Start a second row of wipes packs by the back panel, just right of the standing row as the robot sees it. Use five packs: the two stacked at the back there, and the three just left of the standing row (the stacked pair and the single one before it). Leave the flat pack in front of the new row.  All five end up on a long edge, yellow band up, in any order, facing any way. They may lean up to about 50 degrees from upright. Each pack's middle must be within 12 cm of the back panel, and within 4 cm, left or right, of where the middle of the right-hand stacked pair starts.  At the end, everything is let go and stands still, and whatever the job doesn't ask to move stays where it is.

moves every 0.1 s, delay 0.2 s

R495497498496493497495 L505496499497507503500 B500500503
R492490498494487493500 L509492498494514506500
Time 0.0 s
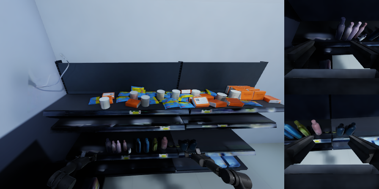C527 R602693377499564577600503500079e607641240 L397699374500568574600500500079e391641240 E500526

R492488498493485492495 L510491498493515506493
R492488499493485492500 L510490498493515506493
R493489499493485492500 L510490499493515507492
R493489499493485492500 L510490499493515507500
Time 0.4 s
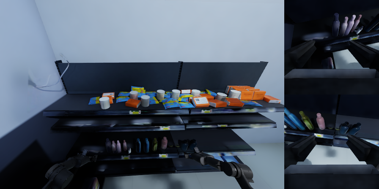C527 R597691374490574567598495521073e616638247 L401696373508576565597508478071e379637248 E500526

R492488498493485492495 L510490499493516506500
R492487499494485492495 L511490499493515506500
R493487500494485492493 L511489499493515506494
R493489499493486492500 L510490498493516507494
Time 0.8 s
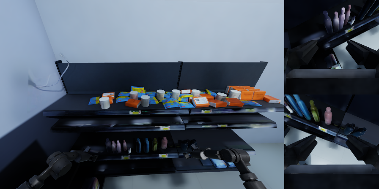C527 R593687373484581556590489542070e623634258 L405693372513583555590514458070e369632259 E500526

R493489499493486492500 L511490499493515506493
R492488499493485492500 L511488500493515506500
R494488500495488494495 L510488500495512505500
R496489501497492495495 L509487501497509503500
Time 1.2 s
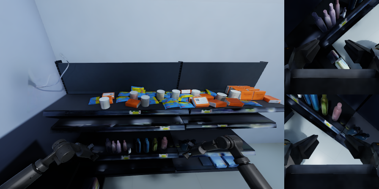C527 R588683370482590540574486566065e625628272 L410689371515591539573516434062e365624274 E500526

R496490501497493495500 L509486501498508502500
R498493502499495497500 L507490501499505501500
R499491503 L505491501500503500500
R498489501501498499500 L506488501501503499500
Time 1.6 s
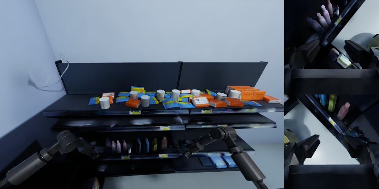C527 R586680370483593534566485574060e625624279 L413684371515593534566516426061e365619281 E500526

R498487501 L507487501501503499500
R498487502502499499500 L507486500501503500500
R498488502 L506486501501503500500
R498489501501499499500 L506487501501503500500
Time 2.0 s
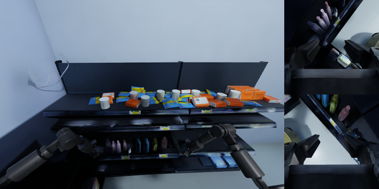C527 R584676369483593533563485576060e624623281 L415680371517593534563516424061e365618283 E500526

R498488501502498499500 L506487501501503499495
R497488502 L507487501501503499495
R497488501 L507486501501503500500
R498488501501499499500 L507486500501503500500
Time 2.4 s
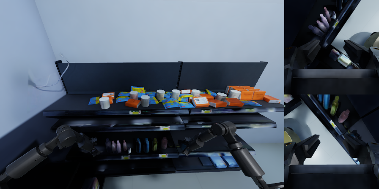C527 R582672369482592534562484577060e624622282 L417675371518592534560517421058e365616285 E500526

R498488502502498499500 L507486500501503499500
R498488502 L507487501501503499500
R498488501502499500500 L507487501501503500500
R497487502 L507486501502503500500
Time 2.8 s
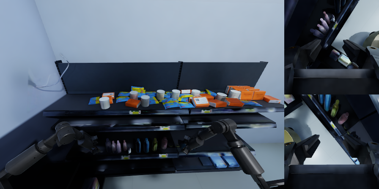C527 R580667369482592534560483578060e624620284 L419669371519592534556518419055e365614288 E500526

R498488502501499499500 L507487501502503499500
R498488501501498499500 L507487500501503499500
R497488501 L506486500501503500500
R497489502502499499500 L506486501501503500500
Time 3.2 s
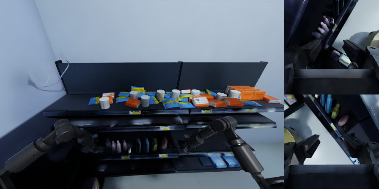C527 R578663368481592534558483579060e624619286 L421664371520592534554519418055e365612289 E500526

R498488502e505494504 L507487501501503499500
R498488501502499499500e505493505 L507487501501503499500
R498488501 L507486500501503500500
R498488501502499499500 L507486501501503500500
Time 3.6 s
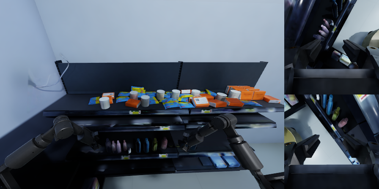C527 R575658368480592535556481581060e624617288 L423658371522591534550520416055e365610292 E500526

R498487502502498499500 L507486501501503499500
R497489502 L507487500501503499500
R497489501501499500496 L507487500501503500500
R497488501502499500495 L507486501501503500500
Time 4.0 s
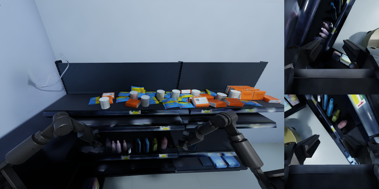C527 R574654367480591536554480582060e624616290 L425653371523591534547520414055e366608294 E500526

R497488502 L507486501501503499500
R497488501501499499500 L507486500501503499500
R498487501502498499500e505491507 L507486500501504499500
R498488502e506491505 L507487501501504500500
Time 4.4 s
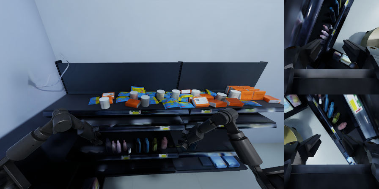C527 R572649367479591536553479583054e623614292 L428648371524591534544521413055e367605297 E500526

R498489502 L507487500501503500496
R497488501501499499500 L507486500501503499500
R497488501502498499500 L507486501501503499500
R497487502 L507486501502503500500
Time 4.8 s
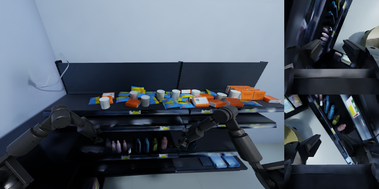C527 R570645367479591536551478583054e623611295 L430642371525591533540522411053e368602300 E500526

R497488501501499500500 L507486500501503500500
R497488501502499500500 L507487500501503499500
R497488501502499499500 L507487501501503499500
R497488502e504490506 L507486501501503499500
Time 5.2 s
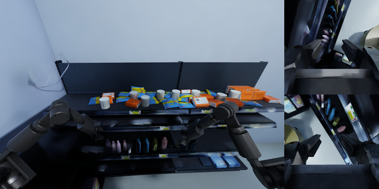C527 R568640366478590537548477585054e622609297 L432636371527590534537523410051e369599302 E500526

R497488502502499500500e505490506 L508485501501503499500
R498488501 L507486500501503500500
R498488501501499499500 L507487500501503500500e499490505
R497489501501499499500 L507487500501503499500e498490504
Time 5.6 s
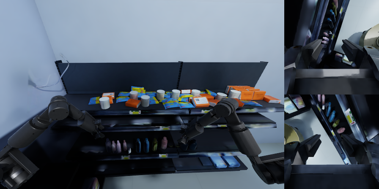C527 R566635366478590537546476585054e622606299 L435631371528590533533523409051e370596305 E500526

R497489502502499500500 L506486501501503499500
R497488502502499500500 L506487501501503500500
R497488501502499499500 L507487500502503500500
R496488501 L507486500501503499500
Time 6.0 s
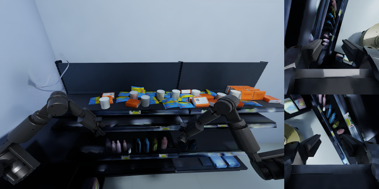C527 R564631365477590537544475586054e621603302 L437626371530590533530524408051e370592307 E500526

R497488501502499500500e504489506 L507486500501503499500
R497488501e505489505 L507487500501503500500
R498488502501499499500 L507487500501504500500
R497488502501498499500 L507487500501504499500
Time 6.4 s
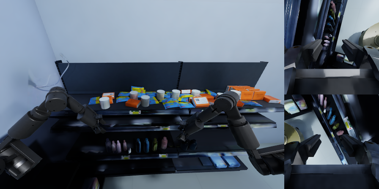C527 R562626365477589538542474587054e620600304 L439620371531589533527525407051e371588309 E500526

R496488501 L507486500501503499500
R497488501502499500500 L507486500501503499500
R497488501 L507486501501503499500
R497489501502499500500 L507487500501503500500
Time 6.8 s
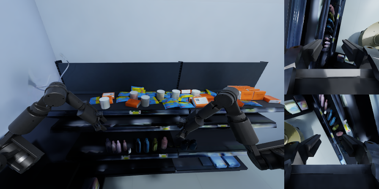C527 R559621364476589538539473588054e619596306 L442614371532589532522526406051e373584312 E500526

R497489502502499500496 L507487500501503500495
R497488502e502488505 L507487500501503499495
R496488501502499499500e502487505 L507486500501503499500
R497488501 L507486500501503500500e511496505
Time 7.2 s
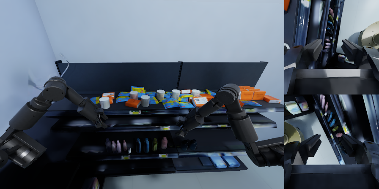C527 R558617364475589538538472588052e618594308 L444609371533589532519527405048e375581313 E500526

R497488501501499500500 L507486500501503500500e513498505
R497489501 L508487500501503499500
R497488501502499500500 L507487500501503499500
R496488501 L507487500501503499500
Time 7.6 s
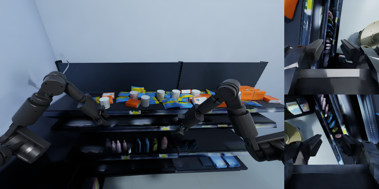C527 R556613363475589539536471589050e617589310 L446604371534589531515527405045e379578315 E500526

R496488502502499499500 L507487500501504499500
R496488502 L507486500501504500500e513496504
R497488501502499500500 L507486500501503500500e515497504
R497489501e503489503 L507487500501503499500
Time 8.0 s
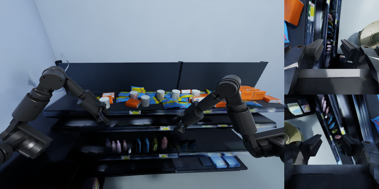C527 R553607363474588539533470589050e615586312 L449598371536588530511528405045e381574317 E500526

R497489501501499500500e502488503 L507487500501503499500
R497488501 L507487500501503499500
R497488502502499500500 L507487500501503499500e513495503
R497488501 L507486501501503500500e516496503
